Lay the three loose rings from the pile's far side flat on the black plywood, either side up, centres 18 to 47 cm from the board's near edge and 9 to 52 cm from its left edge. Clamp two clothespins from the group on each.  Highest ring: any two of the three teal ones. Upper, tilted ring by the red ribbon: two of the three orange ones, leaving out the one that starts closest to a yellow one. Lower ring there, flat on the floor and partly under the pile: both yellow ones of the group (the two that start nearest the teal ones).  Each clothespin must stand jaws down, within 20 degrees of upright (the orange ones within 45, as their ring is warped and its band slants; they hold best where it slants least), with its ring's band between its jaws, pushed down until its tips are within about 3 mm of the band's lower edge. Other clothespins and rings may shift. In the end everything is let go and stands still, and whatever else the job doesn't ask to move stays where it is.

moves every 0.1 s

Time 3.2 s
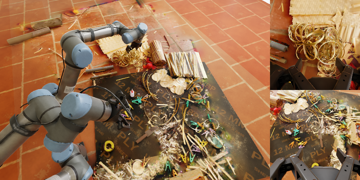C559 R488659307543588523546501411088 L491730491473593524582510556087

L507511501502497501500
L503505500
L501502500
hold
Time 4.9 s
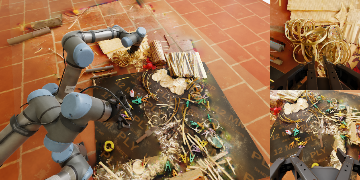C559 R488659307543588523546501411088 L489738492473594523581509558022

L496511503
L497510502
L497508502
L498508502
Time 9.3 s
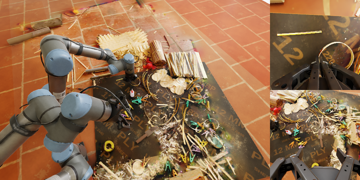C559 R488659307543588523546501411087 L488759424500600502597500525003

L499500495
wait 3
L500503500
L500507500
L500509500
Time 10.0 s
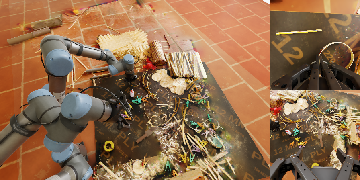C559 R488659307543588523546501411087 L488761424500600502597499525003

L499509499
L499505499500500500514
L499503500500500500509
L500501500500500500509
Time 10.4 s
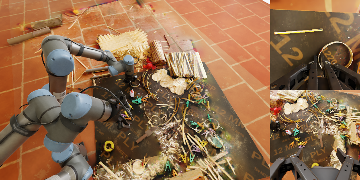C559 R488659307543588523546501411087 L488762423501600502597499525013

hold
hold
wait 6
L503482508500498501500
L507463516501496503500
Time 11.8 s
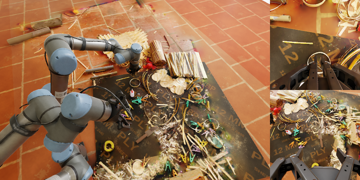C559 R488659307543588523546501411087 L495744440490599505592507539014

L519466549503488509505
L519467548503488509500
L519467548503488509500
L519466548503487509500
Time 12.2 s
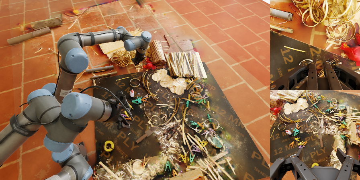C559 R488659307543588523546501411087 L502733455480598506585515551017

L512479531502492505500
L504492513501496502500
hold
hold
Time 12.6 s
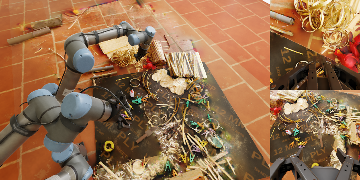C559 R488659307543588523546501411087 L505728463475597506580517558017

hold
hold
L504505508
L515522529
L527545553
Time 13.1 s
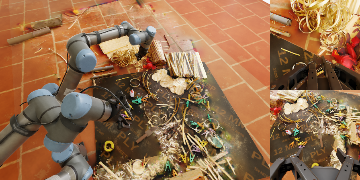C559 R488659307543588523546501411087 L507730466475597506580517558017

L530563566
L524564562
L514549543
L506525520
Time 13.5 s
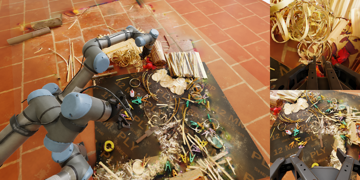C559 R488659307543588523546501411087 L516751488475597506580517558017

L502508505
hold
L500502500
L499502500
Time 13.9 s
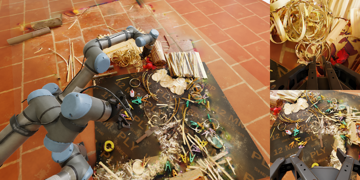C559 R488659307543588523546501411087 L516752489475597506580517558017

L499502500
hold
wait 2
L498507500499500500500
L497512501498500500500
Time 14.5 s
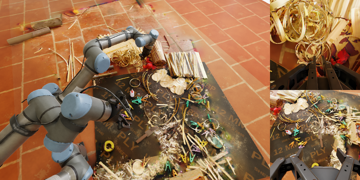C559 R488659307543588523546501411087 L516753489475597506580518558017

L497512501
L498510500498499499500
L497509500
L497509500498499499500
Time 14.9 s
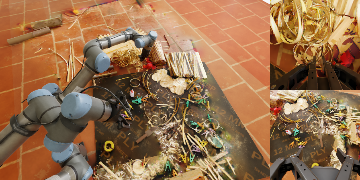C559 R488659307543588523546501411087 L515758489475597503579519558017

L498506501
L499504500498500499500
L499506500
L499504500498499500484
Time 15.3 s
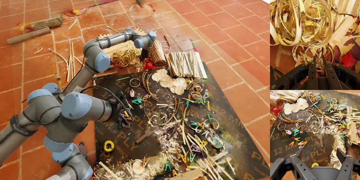C559 R488659307543588523546501411087 L514760490476597501579519558017

L500502500499499500484
L500501499499499500484
hold
hold
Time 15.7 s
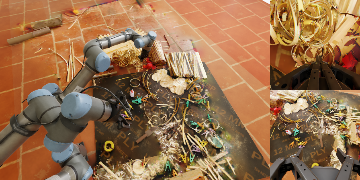C559 R488659307543588523546501411087 L514760490476597500579520558002

hold
hold
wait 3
L500490497
L500480494
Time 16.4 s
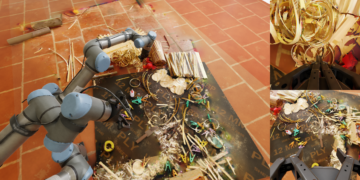C559 R488659307543588523546501411087 L514759489476597500579520558002

L500472491
L500471489
L489469480499498499498
L478467471497496498498
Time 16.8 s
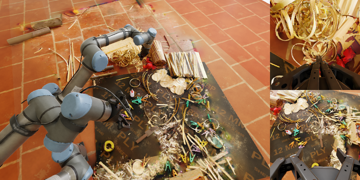C559 R488659307543588523546501411087 L512749483476597499578520559002

L470466465495495498498
L470466467495495498498
L469468466495495498498
L469468465496494498498
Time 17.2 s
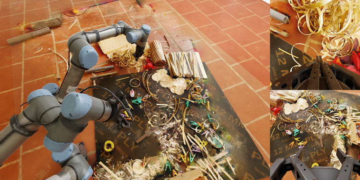C559 R488659307543588523546501411087 L500737471479597491574522563002

L469467465496494498498
L469467466496494498498
L480479479497497498498
L492490491
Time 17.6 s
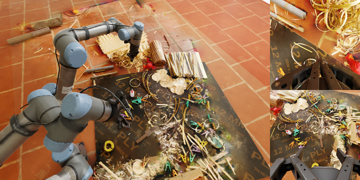C559 R488659307543588523546501411087 L491727460482597485571523566002

hold
hold
hold
L498502498500499500498
L494510493499497500498
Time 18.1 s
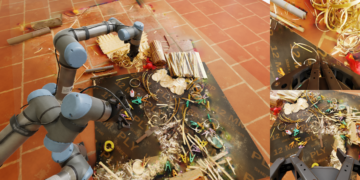C559 R488659307543588523546501411087 L490728460482597485571524567002

L487520486498495500498
L479529478498493499498
L472535470498492499498
L467539464497490499498
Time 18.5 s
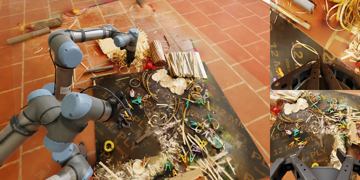C559 R488659307543588523546501411087 L482739451484597481565525572002

L463541460497490499498
L461539457497489499498
L461536457497490499498
L465530461497491499498
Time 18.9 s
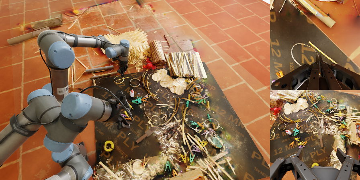C559 R488659307543588523546501411087 L470752437488596475556527578002

L472523469498494499498
L483513480499496500498
L493506492
L498501499
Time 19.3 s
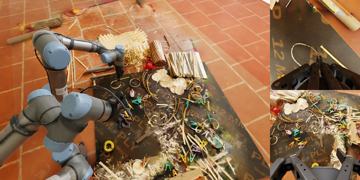C559 R488659307543588523546501411087 L462758429489596473551529581002

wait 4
L500504500
L500508500
L500509500
L500508499
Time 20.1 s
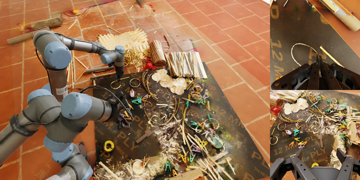C559 R488659307543588523546501411087 L462760429490596473551529581002

L500505500500500500514
L500503500500500500509
L500502500500500500509
hold
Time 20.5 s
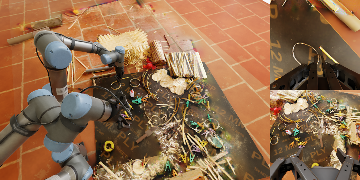C559 R488659307543588523546501411087 L462761429490596473552528581011

hold
hold
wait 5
L505482505
L510464511
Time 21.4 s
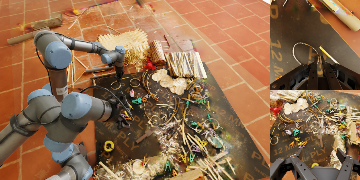C559 R488659307543588523546501411087 L462761429489596473551529581011

L522455525
L528461533
L533466539500500500507
L532468538500500500507
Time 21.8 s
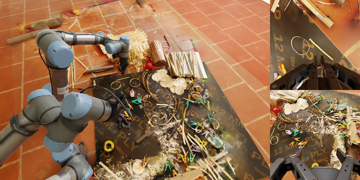C559 R488659307543588523546501411087 L473744441490596473551529581014

L532468539500500500507
L532468538
L532467538
L532467538
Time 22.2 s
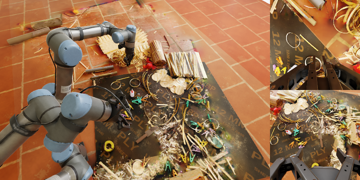C559 R488659307543588523546501411087 L485732455490596472551529581018

L519479525
L507492511
hold
hold
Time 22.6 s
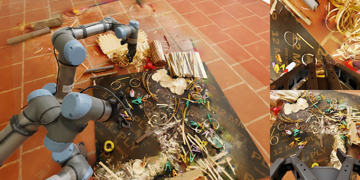C559 R488659307543588523546501411087 L489729459490596472551529581018

hold
L508504510502502499500
L528518535507505499500
L553538564513509498500
L569555582518512498500
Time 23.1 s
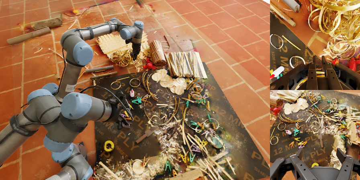C559 R488659307543588523546501411087 L501737474490598484558519579018

L571563582519512497500
L561559569517511498500
L540542544512507499500
L518520519506504500500
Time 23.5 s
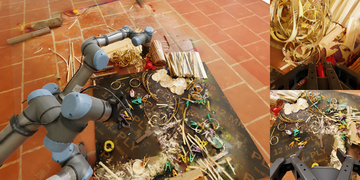C559 R488659307543588523546501411087 L521756497492600504567503574018

L505505503
hold
hold
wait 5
L499507500
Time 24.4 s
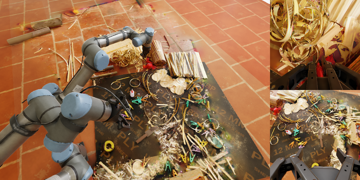C559 R488659307543588523546501411087 L521756497492600505568502573018

L499512500
L498512500
L498510501
L498510501
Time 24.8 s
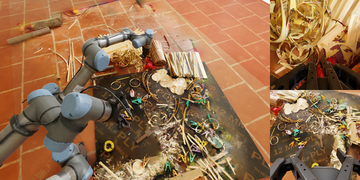C559 R488659307543588523546501411087 L521760497492600505568502573018

L499510501
L498510501
L498508501500499500500
L498507501
